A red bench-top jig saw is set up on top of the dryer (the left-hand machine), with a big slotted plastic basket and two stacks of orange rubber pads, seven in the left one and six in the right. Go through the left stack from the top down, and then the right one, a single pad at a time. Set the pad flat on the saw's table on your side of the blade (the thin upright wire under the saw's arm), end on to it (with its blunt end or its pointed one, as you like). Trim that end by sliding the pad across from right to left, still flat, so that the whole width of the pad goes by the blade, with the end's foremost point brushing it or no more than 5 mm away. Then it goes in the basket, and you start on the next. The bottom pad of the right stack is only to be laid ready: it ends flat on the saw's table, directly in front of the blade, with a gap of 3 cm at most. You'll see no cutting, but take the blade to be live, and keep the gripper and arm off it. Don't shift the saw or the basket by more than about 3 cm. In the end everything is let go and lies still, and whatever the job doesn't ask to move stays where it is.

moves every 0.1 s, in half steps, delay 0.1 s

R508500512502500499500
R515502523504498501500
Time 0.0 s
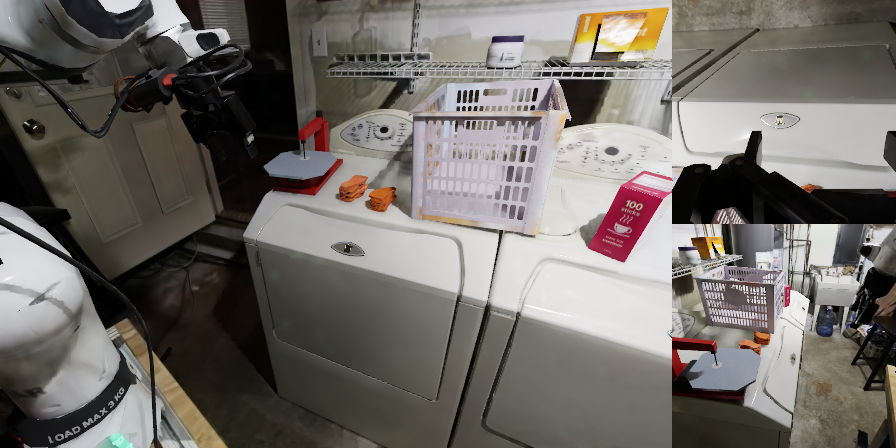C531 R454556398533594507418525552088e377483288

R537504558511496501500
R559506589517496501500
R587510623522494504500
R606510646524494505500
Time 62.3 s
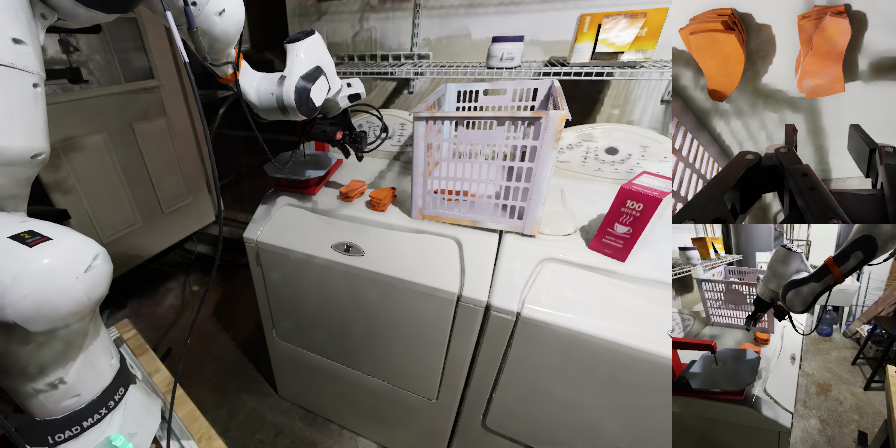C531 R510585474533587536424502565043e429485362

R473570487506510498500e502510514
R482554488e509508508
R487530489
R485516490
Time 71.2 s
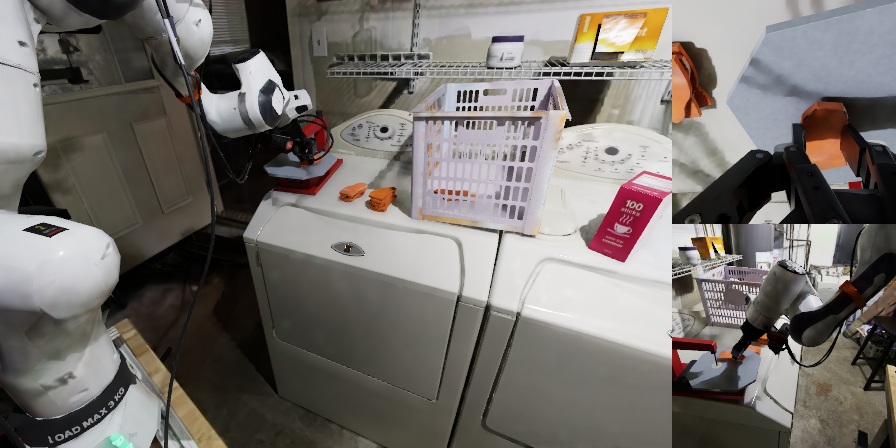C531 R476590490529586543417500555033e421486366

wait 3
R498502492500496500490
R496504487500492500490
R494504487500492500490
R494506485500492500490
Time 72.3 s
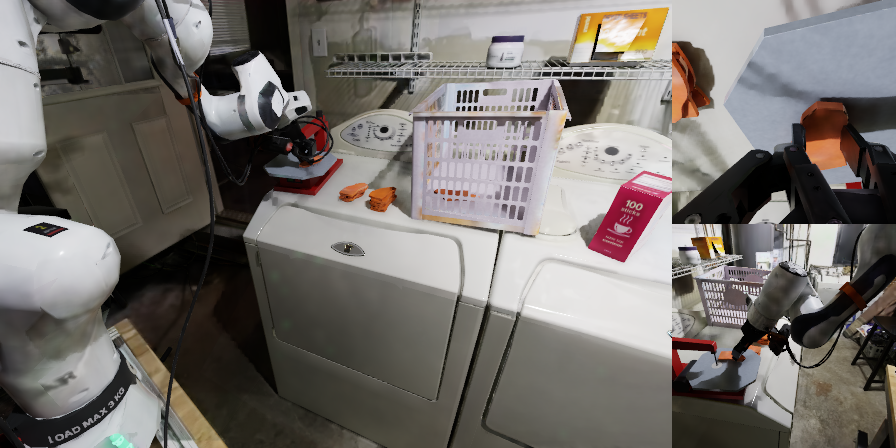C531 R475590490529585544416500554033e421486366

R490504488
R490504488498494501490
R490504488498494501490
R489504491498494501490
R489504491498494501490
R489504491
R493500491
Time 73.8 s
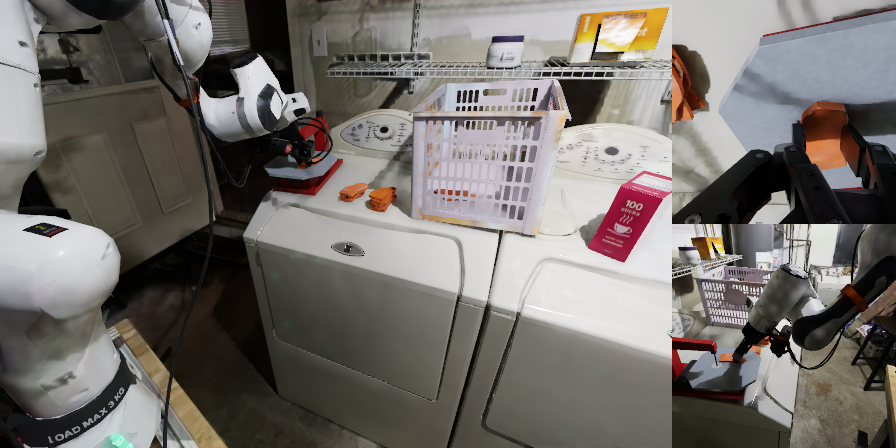C531 R474591490528585545415501552033e421486366

R465504500
R463504500499496502490
R461504501
R461504501498496501490
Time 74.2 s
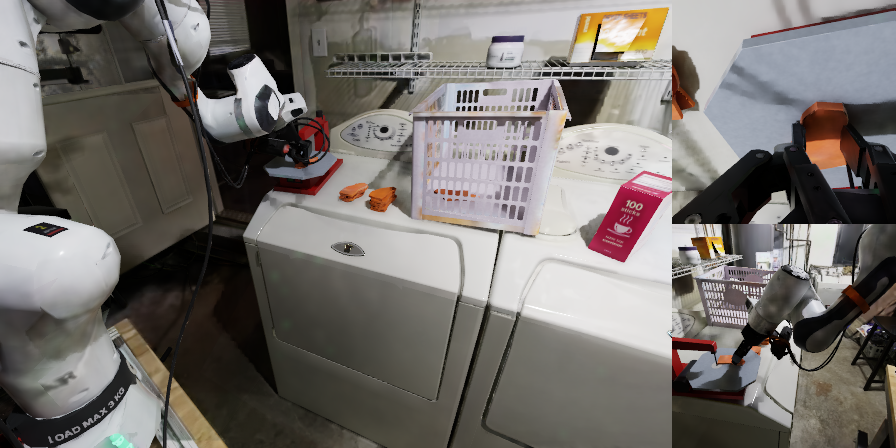C531 R472591491527585546414500551033e421486366

R453504503
R445506505499494502490
R440506507499494502490
R438506509
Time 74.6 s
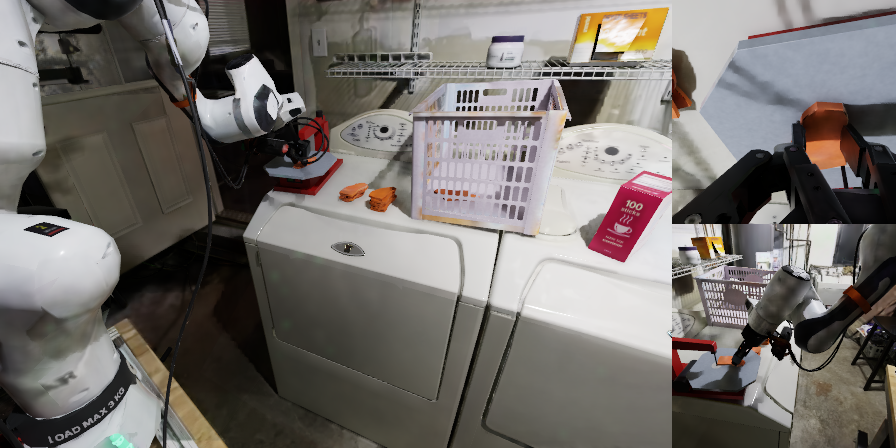C531 R470591491527585546413501549033e421486365

R437506512499496502490
R433506513499496502490
R432506515499496502490
R428506518499494504490
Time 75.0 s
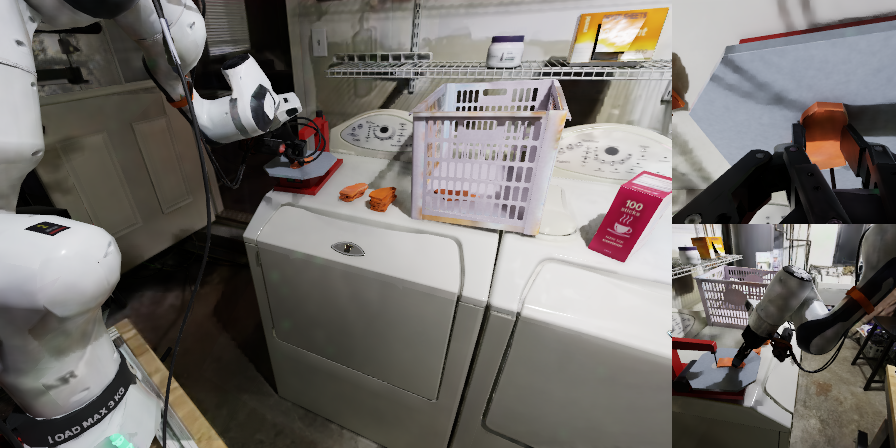C531 R468591491526585546412501548033e420485365

R426506519499494504490
R431506520499494504490
R431506520499496504490
R434494510
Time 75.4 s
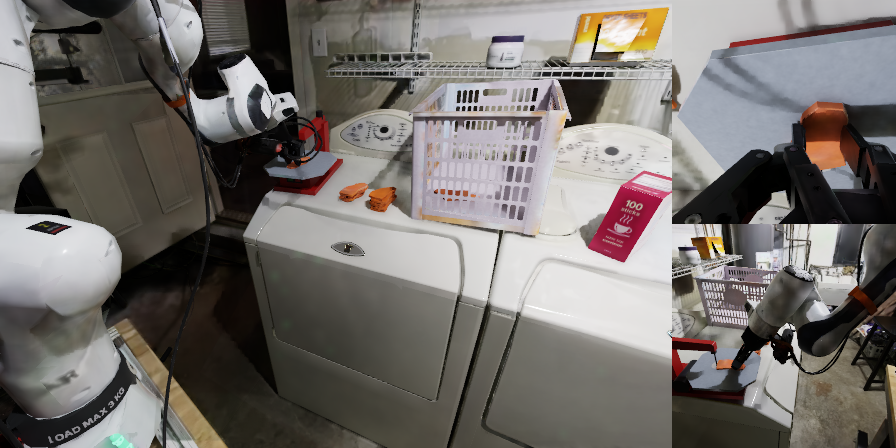C531 R465591491526585546412501547033e419485365

R440484501
R454466478499496502490
R480446452497498503490
R517424422492494500490
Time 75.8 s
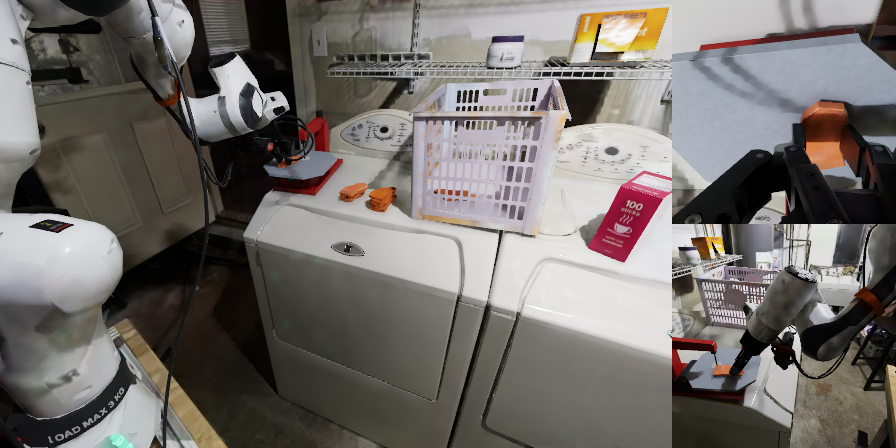C531 R458590492524585547410501544033e418484363

R545408402487490499490
R572390394482482497490
R586380394482478497490
R600372405480472495490
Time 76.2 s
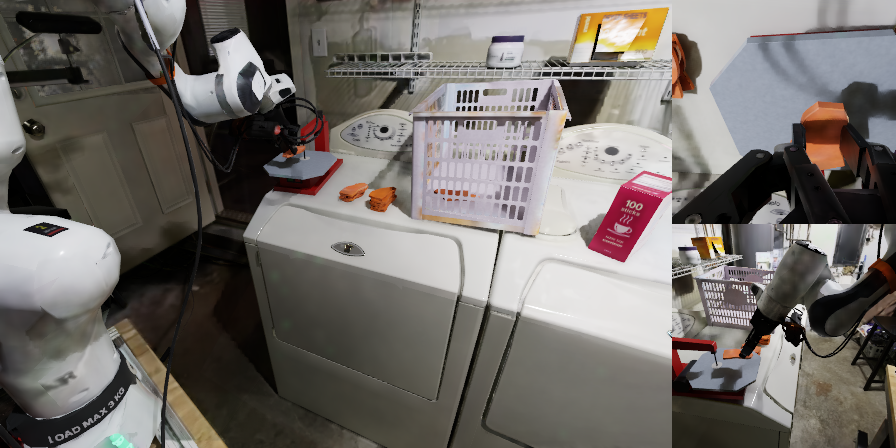C531 R466578483523586545408505538033e419478353

R608370413479466493490
R617372429479462491490
R628372445480458489490
R637376457480456487490
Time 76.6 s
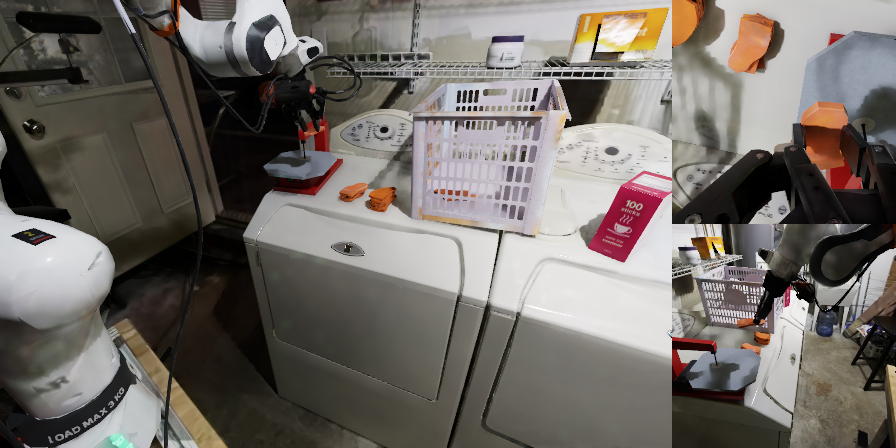C531 R485559470522589540403514522033e420474342

R644382467479454485490
R651388475479452483490
R658396484478450481490
R666408492480448481490
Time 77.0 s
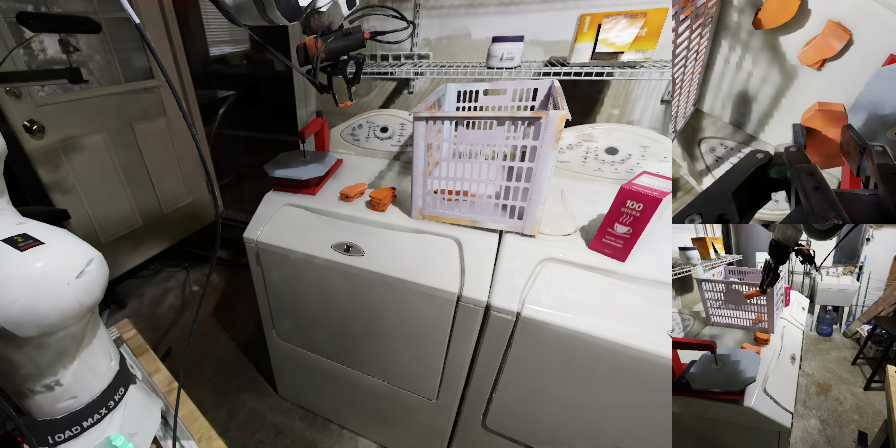C531 R507540461523590536403525498033e423474341

R674418498479448479490
R678432503481448478490
R679442507481446476490
R672460513483446476490
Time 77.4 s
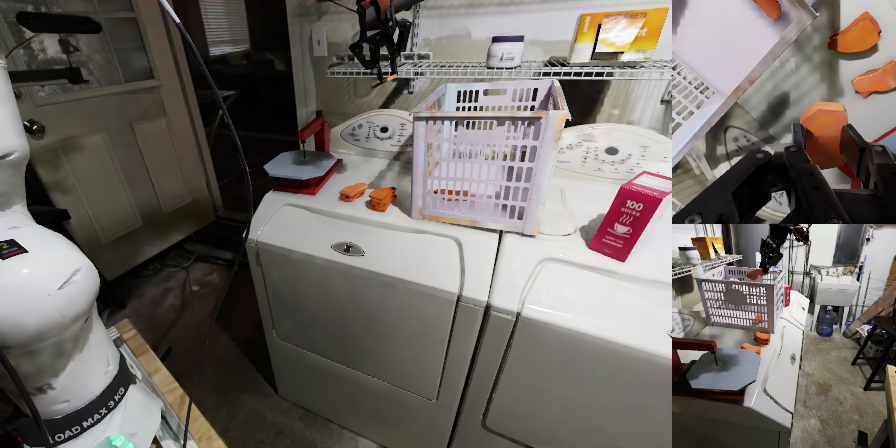C531 R532527455526591533411536472033e432479348

R667474517482448474490
R652498523485448475490
R639518529485448475490
R618548535486448479490
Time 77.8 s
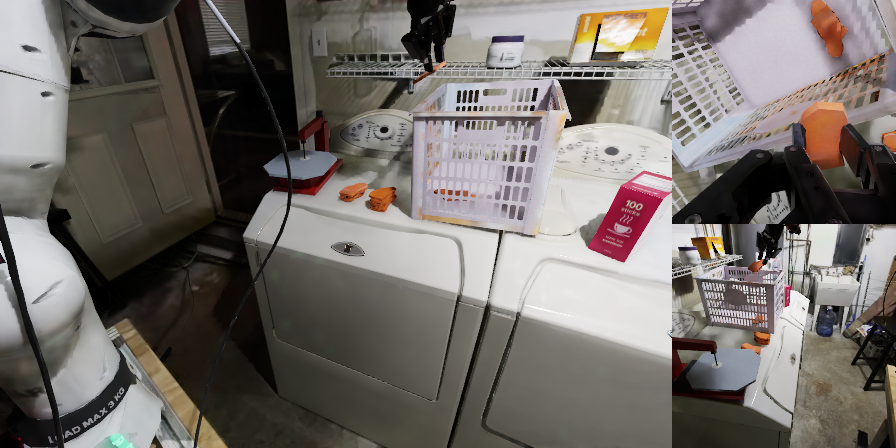C531 R557524453532590532427544447033e445489357

R603568539486450481490
R577596544487450483490
R560616549487450485490
R540634553487450489490
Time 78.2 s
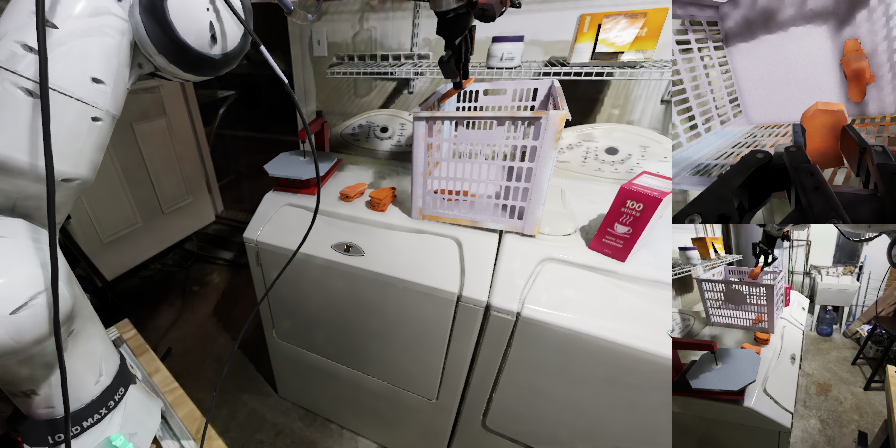C531 R572536454533589530447544428033e457502362

R530646554485452492490
R520654548486456494490
R516656541486458494490e540584522
R512650528485462498490
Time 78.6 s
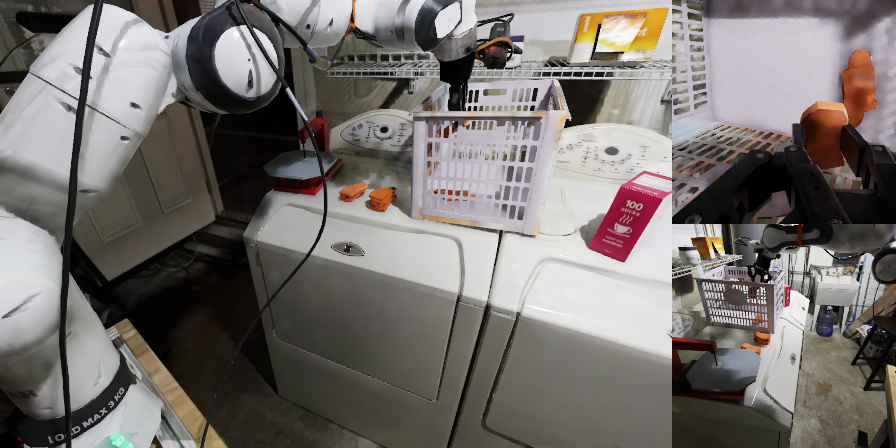C531 R576559459529591529467538413033e463512366

R509640516485466500490
R511614501488472503490
R512592492493478506490
R511562488496484507490
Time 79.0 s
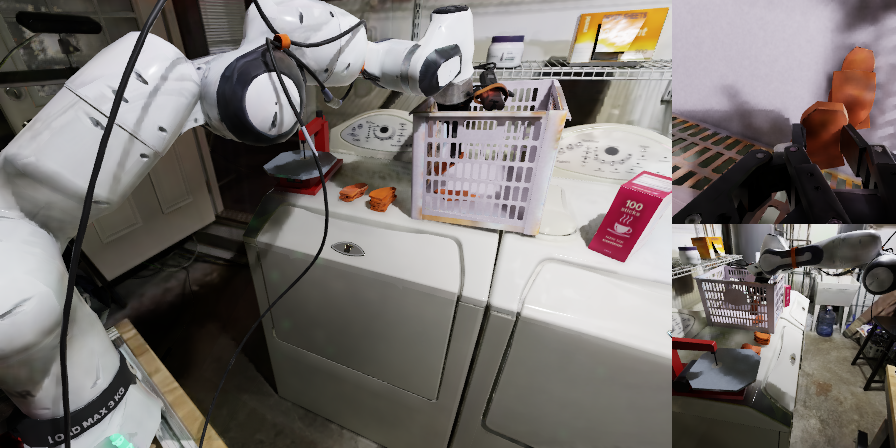C531 R577582459524594525482529406033e467521368

R509542487498488509490
R503520495500492508490
R497506503502494506490
R493500510501496504490
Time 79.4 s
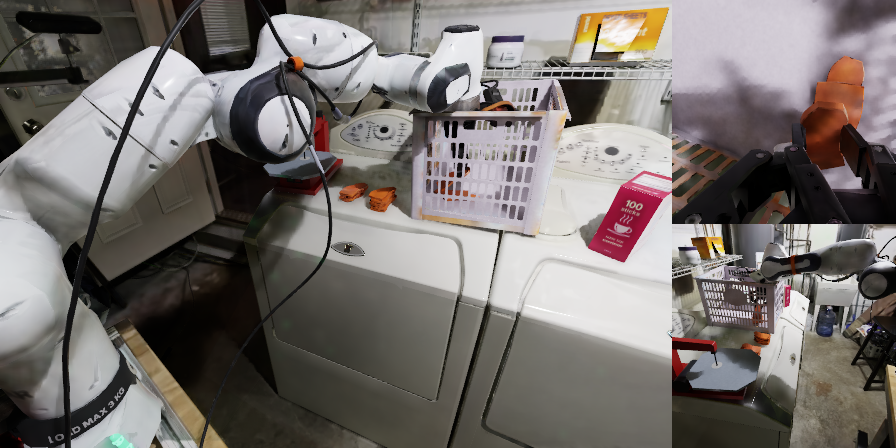C531 R579589456521595524486527405033e470526367

R489498513
R489498513
R489498512
R493500510
